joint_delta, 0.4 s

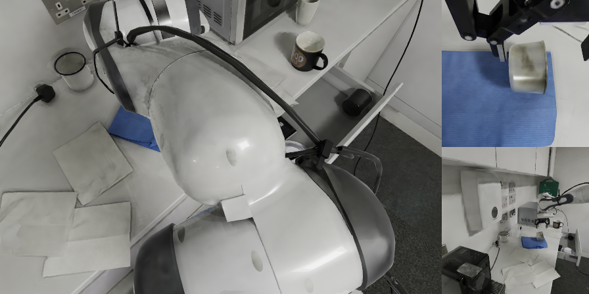R joints 1 20 -12 -91 4 109 38, 643 -106 143, -4 -1 -100, -75 -66 4, 87. Camera 173 38 741, 40 -23 -89, -49 -87 0

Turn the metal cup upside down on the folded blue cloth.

R511514490521495491506501
